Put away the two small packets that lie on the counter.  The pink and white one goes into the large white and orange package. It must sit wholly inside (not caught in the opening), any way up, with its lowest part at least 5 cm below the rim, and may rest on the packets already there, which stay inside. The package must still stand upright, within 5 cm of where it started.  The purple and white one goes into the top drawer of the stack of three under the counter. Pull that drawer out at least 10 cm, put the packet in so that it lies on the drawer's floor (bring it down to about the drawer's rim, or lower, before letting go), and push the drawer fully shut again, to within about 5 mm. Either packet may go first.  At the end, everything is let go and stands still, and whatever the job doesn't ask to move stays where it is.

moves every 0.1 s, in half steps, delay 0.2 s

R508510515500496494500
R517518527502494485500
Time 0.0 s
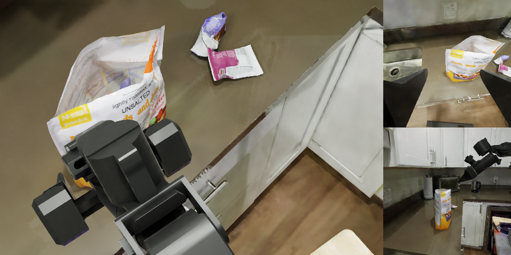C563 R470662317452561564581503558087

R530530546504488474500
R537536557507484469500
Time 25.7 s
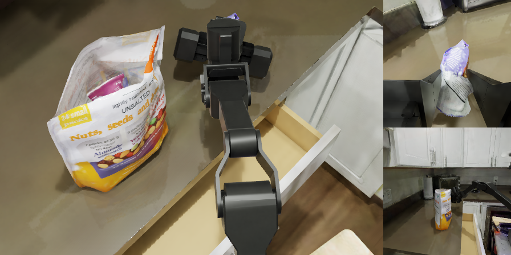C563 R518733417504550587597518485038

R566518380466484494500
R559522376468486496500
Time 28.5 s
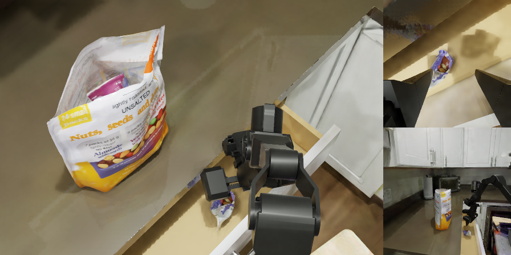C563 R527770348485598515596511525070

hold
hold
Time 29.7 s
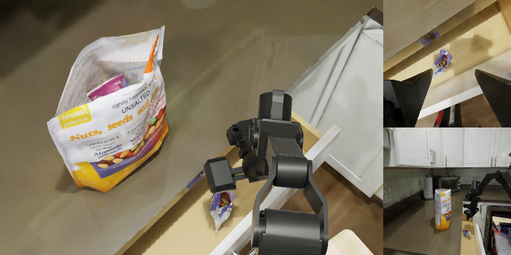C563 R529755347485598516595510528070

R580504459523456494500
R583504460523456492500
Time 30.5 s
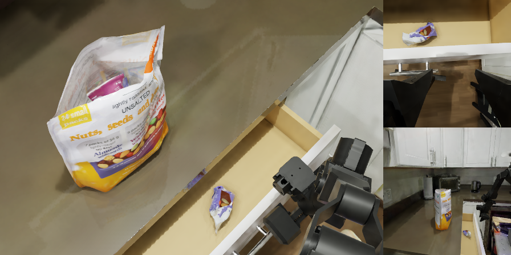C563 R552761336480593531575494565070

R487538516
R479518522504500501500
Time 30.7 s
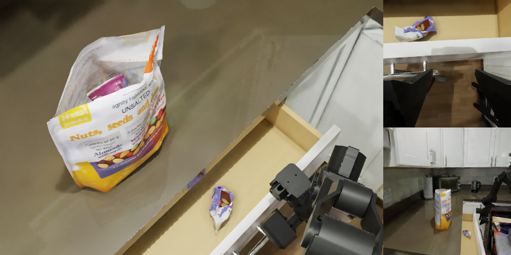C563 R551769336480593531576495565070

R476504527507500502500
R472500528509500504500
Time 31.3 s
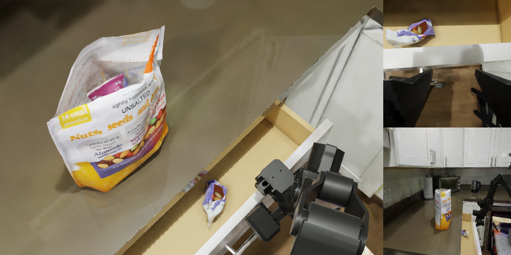C563 R543772344479590538576491564070

R441496558531500507500
R444494557533500506500
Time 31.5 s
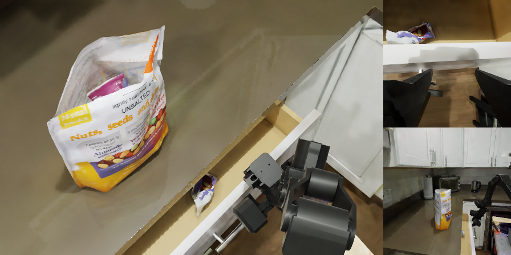C563 R537772350476586546576487564070

R459494548528500505500
R467494539524500504500
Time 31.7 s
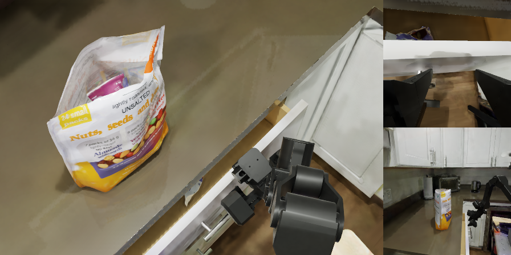C563 R532772356474580555576482562070

R476496529515502502500
R482498519508502500500
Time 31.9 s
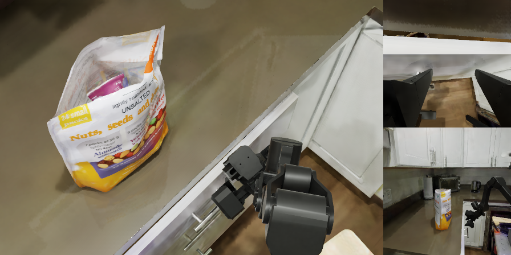C563 R528772359473575561576478561070

R486498516506500500500
R487498514506500500500
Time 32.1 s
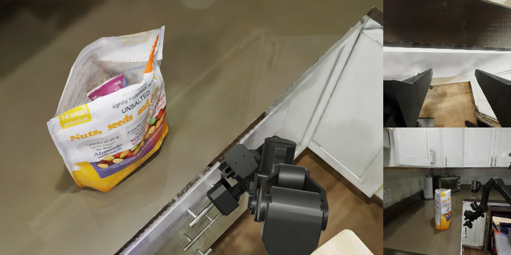C563 R525772362473571565577475559070

R490498511
R498498507
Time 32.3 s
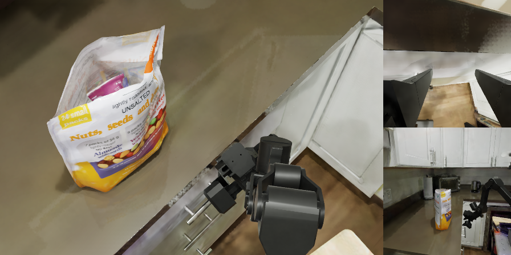C563 R524772363473569567577474558070

hold
hold
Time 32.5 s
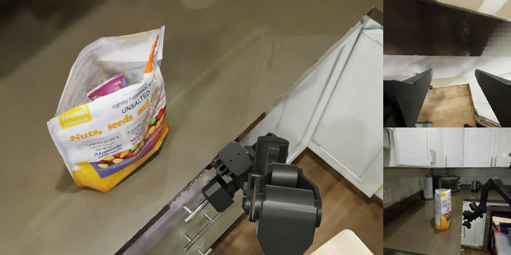C563 R523772364473569567577473558070

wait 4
R505490488
R511484477
R516472459500500500509
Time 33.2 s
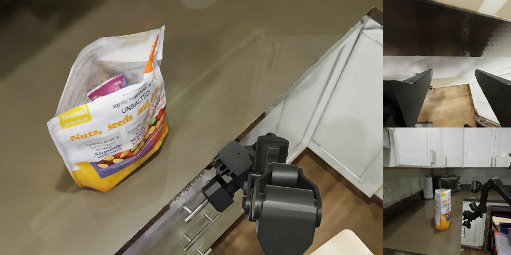C563 R523771364473569568577474558070

R522466447500500500509
R523464443500500500509
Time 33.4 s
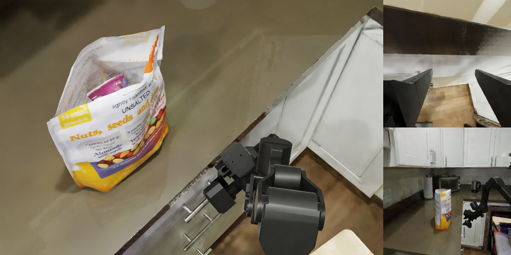C563 R525769362473568568577473557073

R524464447
R516474459500500500506
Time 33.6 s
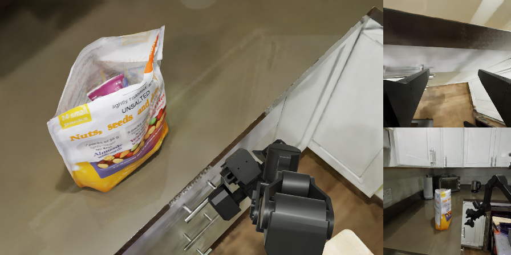C563 R527765357473568568578473557081

R511482468
R504492483
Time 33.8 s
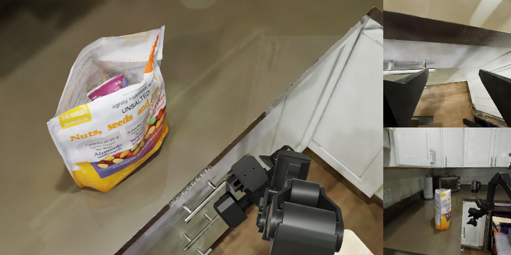C563 R529762353473568569578473557083

R502498491
hold
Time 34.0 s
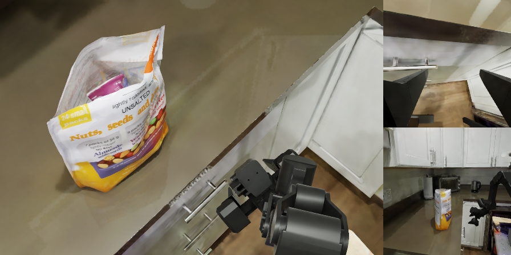C563 R530760350473568569578473557086

hold
hold
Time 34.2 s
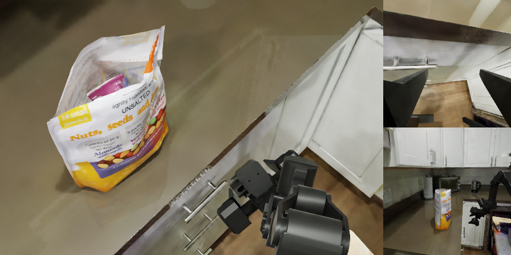C563 R530759349473568569578473557086

hold
hold
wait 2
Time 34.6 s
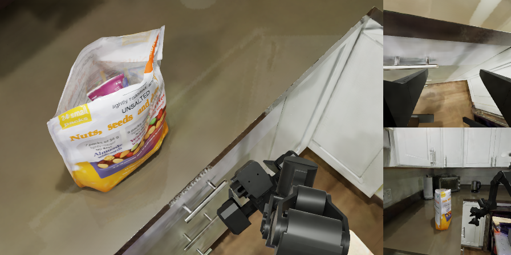C563 R530760349473568569578473557086

hold
hold
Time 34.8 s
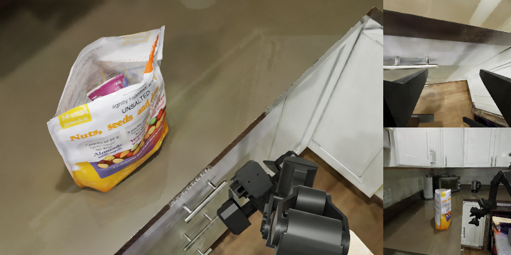C563 R530760349473568568578473557086

hold
hold
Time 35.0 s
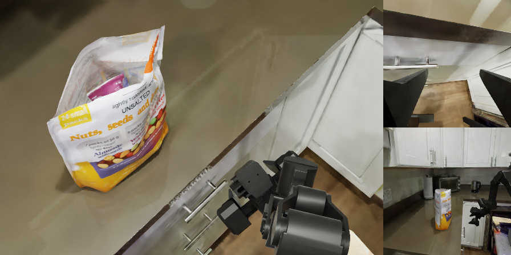C563 R530760349473568568578473557086

hold
hold
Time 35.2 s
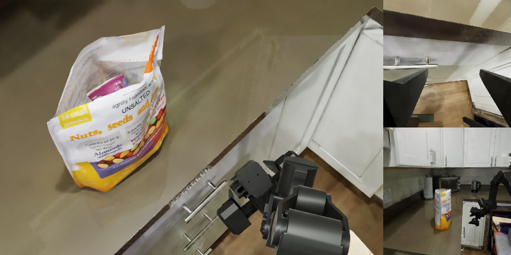C563 R530760349473568568578473557086

done
